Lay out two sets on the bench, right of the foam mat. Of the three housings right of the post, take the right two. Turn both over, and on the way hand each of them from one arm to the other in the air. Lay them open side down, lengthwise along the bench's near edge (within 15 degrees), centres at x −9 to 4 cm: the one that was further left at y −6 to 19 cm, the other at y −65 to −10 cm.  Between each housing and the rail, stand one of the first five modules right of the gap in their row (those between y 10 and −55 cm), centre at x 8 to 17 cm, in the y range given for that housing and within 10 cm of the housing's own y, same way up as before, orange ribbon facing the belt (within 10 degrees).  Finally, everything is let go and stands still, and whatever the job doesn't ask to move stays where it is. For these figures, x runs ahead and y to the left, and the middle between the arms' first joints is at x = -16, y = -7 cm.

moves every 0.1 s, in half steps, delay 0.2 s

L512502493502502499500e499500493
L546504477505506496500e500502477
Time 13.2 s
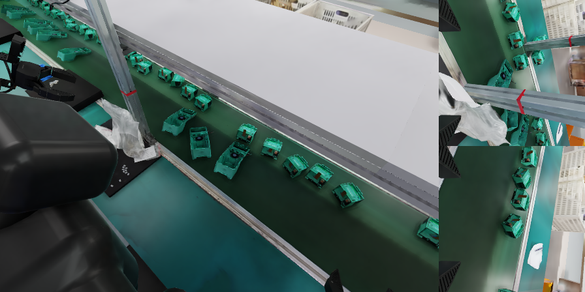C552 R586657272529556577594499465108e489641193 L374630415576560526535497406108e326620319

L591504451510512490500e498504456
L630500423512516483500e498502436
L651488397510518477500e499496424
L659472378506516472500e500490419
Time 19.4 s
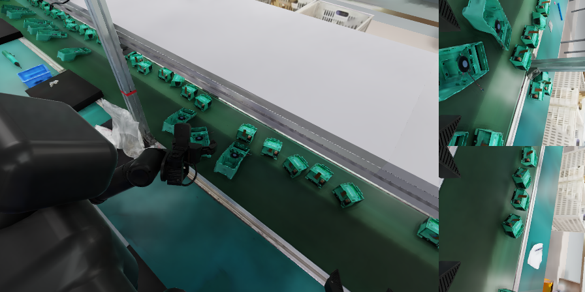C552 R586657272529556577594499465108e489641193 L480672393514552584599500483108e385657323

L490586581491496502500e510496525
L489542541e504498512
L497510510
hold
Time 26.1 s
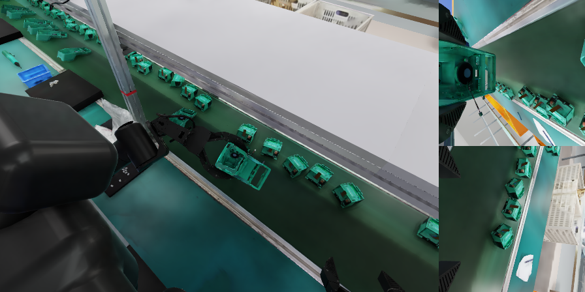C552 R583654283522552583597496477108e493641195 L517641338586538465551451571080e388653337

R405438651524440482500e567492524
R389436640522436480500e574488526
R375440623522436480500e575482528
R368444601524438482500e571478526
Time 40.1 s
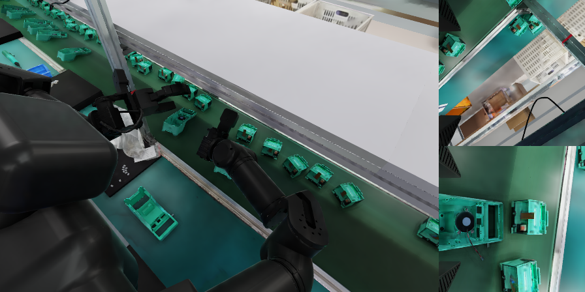C552 R514684382526584548588501452108e533614276 L474621395574533559557423472108e349598372

R497504500
R499504498
R499504498
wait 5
R500500500500500500460
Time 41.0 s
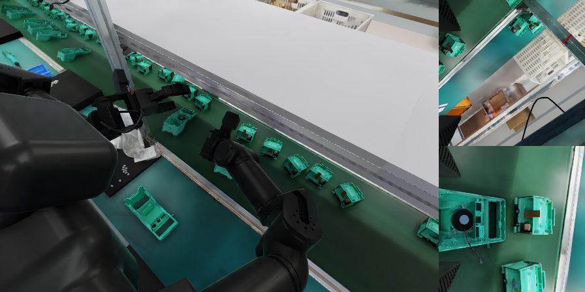C552 R515688383526585546588500452108e531615278 L474621395574533559557423472108e349598372

R500500500500500500460
R500500500500500500460
R500500500500500500460
R500500500500500500460
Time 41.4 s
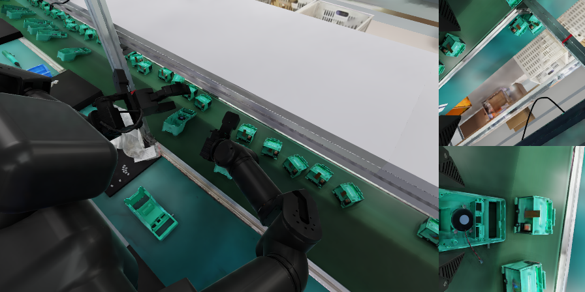C552 R515688383526585546588500452084e531615278 L474621395574533559557423472108e349598372

R500500500500500500460
R491496502507504515460e509506485
R476478508520512548490e527514451
R480450513533520568490e539520424
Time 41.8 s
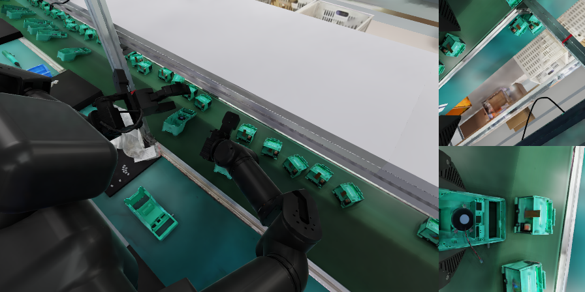C552 R515688383524585547588502452080e532615277 L474621395574533559557423472108e349598372

R500444513529518553490e533516431
R511468504514510522490e516508465
R503490500504504505490
hold
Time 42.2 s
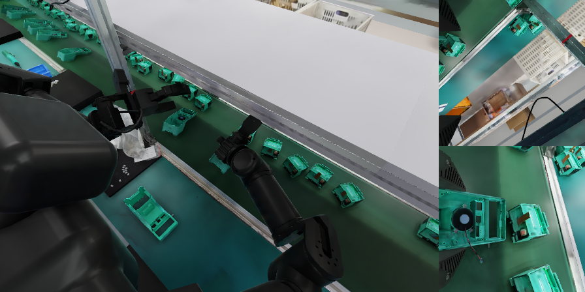C552 R512680386500580560575540447080e537618267 L474621395574533559557423472108e349598372

R501496502
R501496502
R501496502
R501496502
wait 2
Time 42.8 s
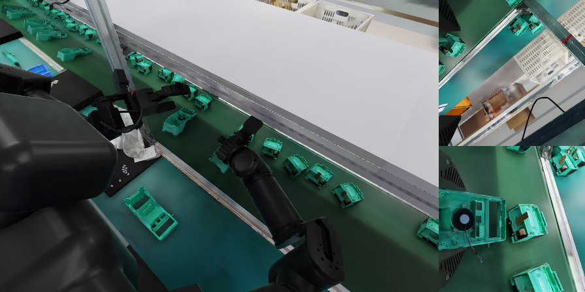C552 R512680386500579561574541447080e537618266 L474621395574533559557423472108e349598372

hold
R488496504503498508490e498504497
R451488513510498523490e493518491
R414474519519496541490e484536480
R386450526528498559490e475552471
R388422529537502573490e468560462
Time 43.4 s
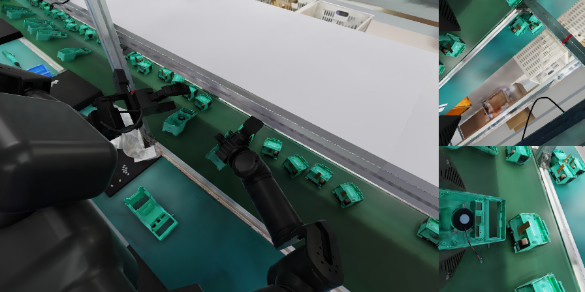C552 R505677388490575566569552450080e536620264 L474621395574533559557423472108e349598372

R413396528543506578490e460566452
R454380519545514577490e455566446
R497376510544520572490e453560443
R534386498542524564490e456552443
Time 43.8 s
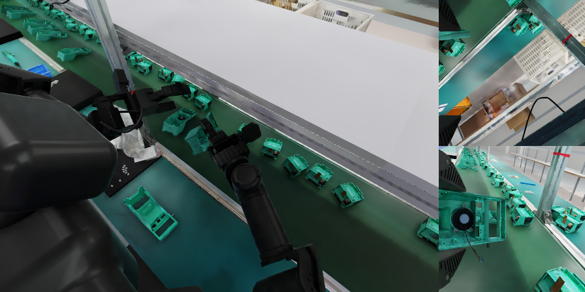C552 R486658394462540583531590471080e530631256 L474621395574533559557423472108e349598372

R557408488535526551490e461542450
R558436483525522539490e468530459
R539464488516512523490e477518474
R516488495506504511490e490508490
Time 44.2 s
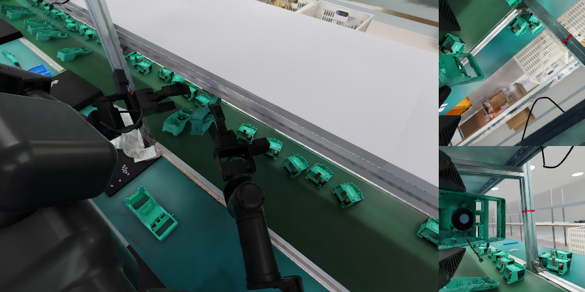C552 R493636394468499595489599497080e522640247 L474621395574533559557423472108e349598372

hold
hold
hold
hold
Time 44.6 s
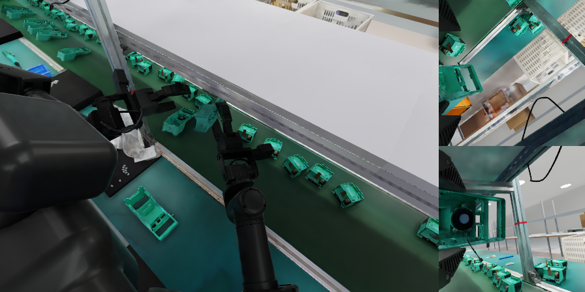C552 R496633393472492596481598502080e520642244 L474621395574533559557423472108e349598372

L503502498e501500502
L511508491497506500500e501498502
L523518484493512498500e501496502
L528528478490516497500e502494503
L537534469488520494500e504492505
L537536463484522492500e505490506
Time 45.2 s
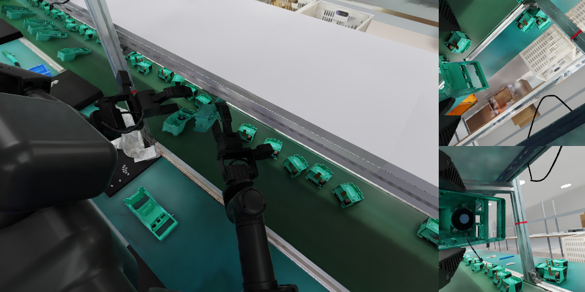C552 R496633393472492596481598502080e520642244 L477622392578533554554421471108e349597372

L535538460481522492500e504488505
L532532460479522489500e504488505
L526526462476520486500e504486505
L519518470476514483500e504486505
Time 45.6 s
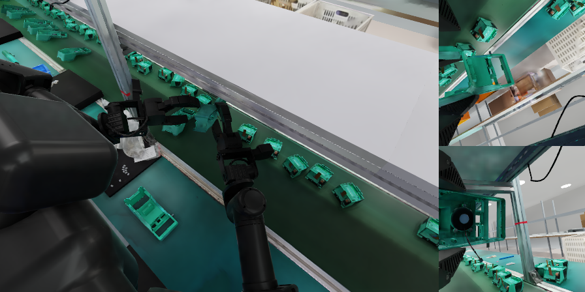C552 R496633393472492596481598502080e520642244 L485629384587533536543414473108e350595373

L511514479475510481500e502488503
L508510481475508481500e502488503
L501502492479504483500e500488503
L499500496482502486500e501490502
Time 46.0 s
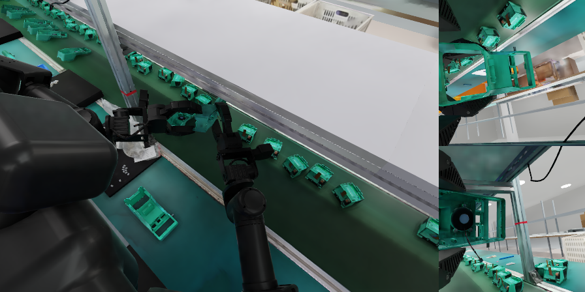C552 R496633393472492596481598502080e520642244 L489632378594525522529405486108e351593374

L498500501487500490500e501492502
L498500504492498493500e501496502
Le500498500
hold
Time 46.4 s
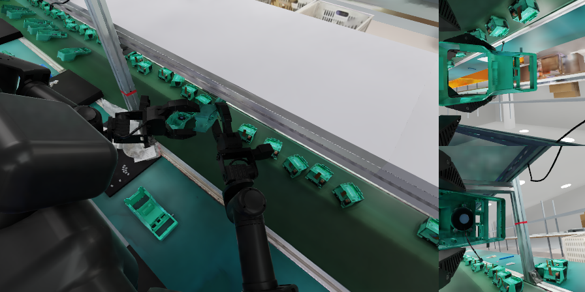C552 R496633393472492596481598502080e520642244 L489631377597518518519402496108e350591374

hold
hold
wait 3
L500500500500500500460
L500500500500500500460
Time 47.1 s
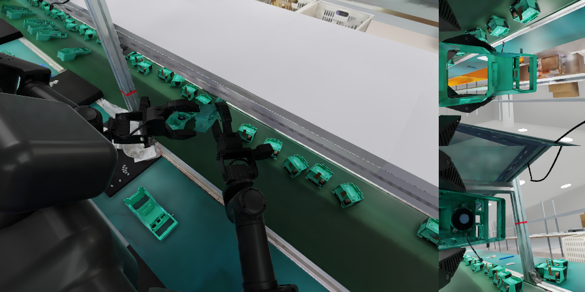C552 R496633393472492596481598502080e520642244 L489632377597518518518402498108e351591374

L500500500500500500460
L500500500500500500460
L500502500501500502460
L500502500501500502460
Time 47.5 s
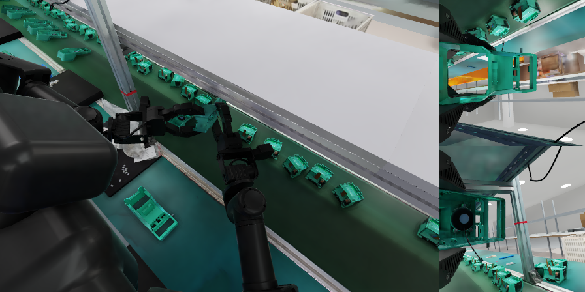C552 R496633393472492596481598502080e520642244 L489632377597517518518402497079e351591375

R500500500502500499524 L500502500500500500460
R500498500502500499524
R500500500500500500521
R500502500500500500511
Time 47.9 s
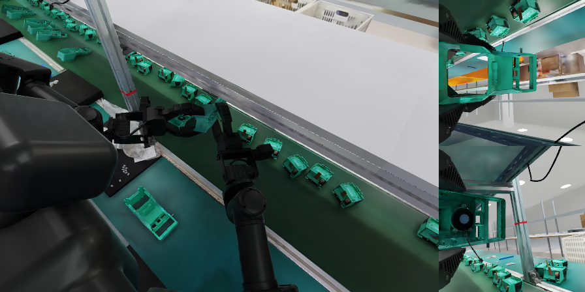C552 R496633393472492596481598503086e520642244 L489632377597518518519402497079e351591375

hold
hold
hold
hold
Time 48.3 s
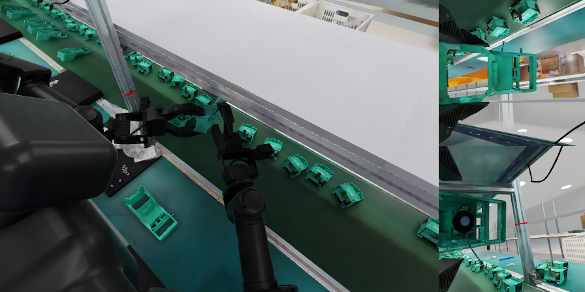C552 R496633393472492596481598503103e520642243 L489632377597518519519402498079e351591375

R558522483492514486500e509498473
R668552442476536460500e525488425
R704552424473544455500e531482413
R621520451487526477500e518488448
R523502484496504495500
hold
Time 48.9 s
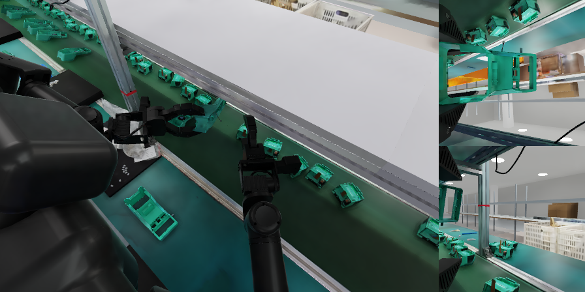C552 R523641384492509599503600491103e524640233 L489632377597518519518402498079e351591375

hold
R503496500
R503496500
R503496500
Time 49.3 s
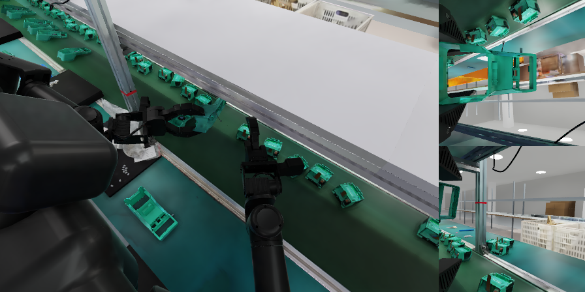C552 R524641382493510599504599490103e524640232 L489632377597518519518402498079e351591375

hold
hold
R506502501499500496500e498502501
R519512505493502488500e499502508
R544526511483504475500e499500521
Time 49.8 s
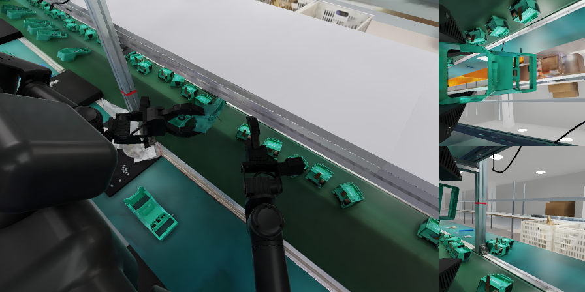C552 R525641382493510599504599490103e524640232 L489632377597518519518402498079e351591375

R573538512474504464500e502500532
R608550505465510459500e504498540
R642566490454516455500e503496546
R666574469447522452500e502494552
